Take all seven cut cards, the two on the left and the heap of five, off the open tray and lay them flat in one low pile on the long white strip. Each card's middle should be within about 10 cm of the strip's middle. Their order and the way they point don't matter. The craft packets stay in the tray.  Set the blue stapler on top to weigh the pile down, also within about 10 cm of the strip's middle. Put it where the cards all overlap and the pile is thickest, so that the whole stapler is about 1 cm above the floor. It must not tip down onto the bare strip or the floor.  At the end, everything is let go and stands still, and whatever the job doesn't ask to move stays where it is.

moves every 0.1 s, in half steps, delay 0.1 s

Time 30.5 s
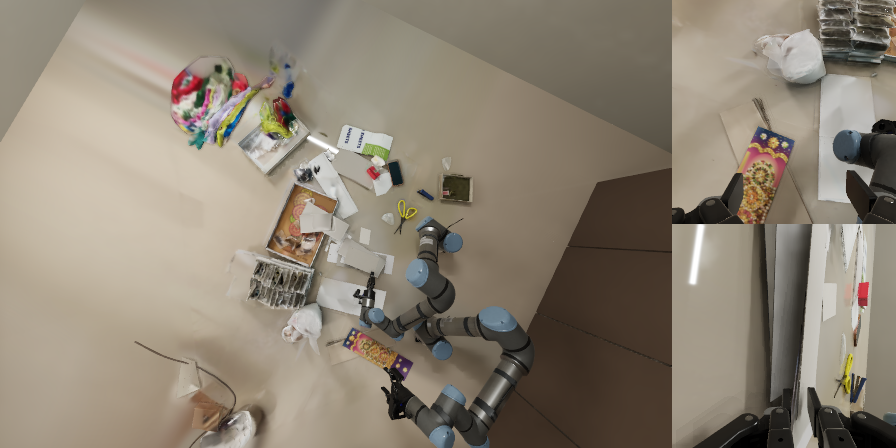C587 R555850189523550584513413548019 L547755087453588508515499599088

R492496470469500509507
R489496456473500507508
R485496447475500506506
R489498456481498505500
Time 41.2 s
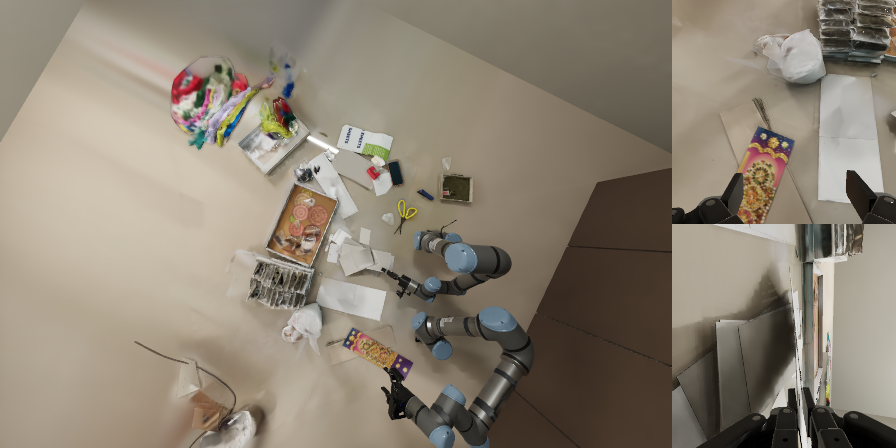C587 R568838197418531547473405516010 L547755087453588508515499599088

R506552497492500486505
R505550499492500486507
R505550499493500484505
R507538500491500481506
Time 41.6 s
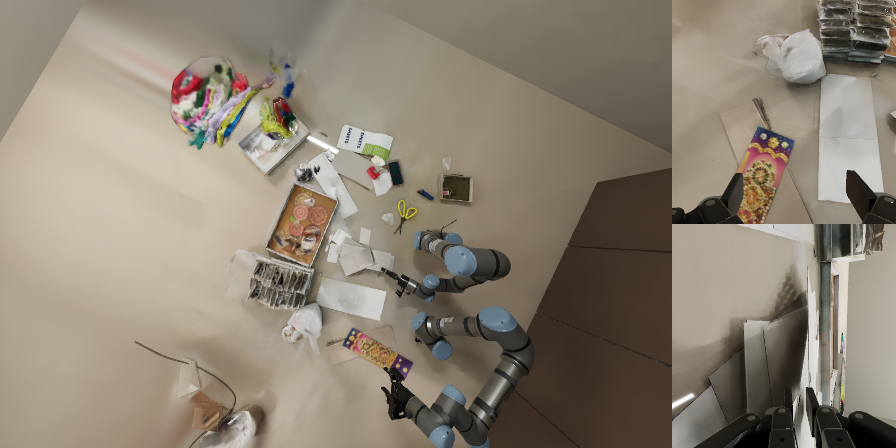C587 R569844196420537546468407519016 L547755087453588508515499599088

R508528498488500477505
R509516496486500473506
R510508494482500471500
R514502492482500468505
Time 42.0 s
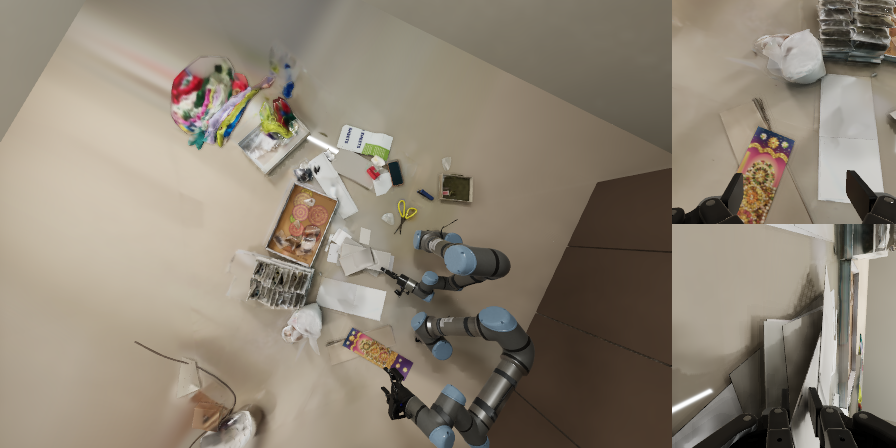C587 R570847196423547544459412523021 L547755087453588508515499599088

R519500491482500468500
R531498483484500472505
R544498477486500476500
R551498472488500481505
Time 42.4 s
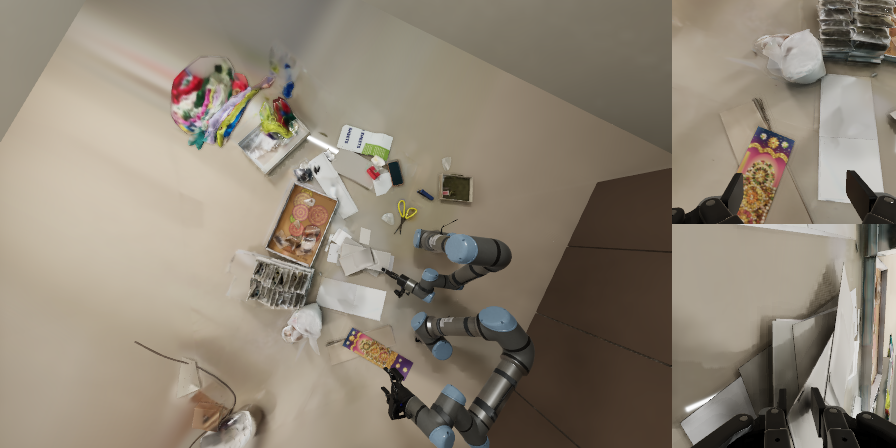C587 R572847195430559540449419529025 L547755087453588508515499599088

R557498466490500482500
R544498473493500489500
R532500482495500492500
R519500488
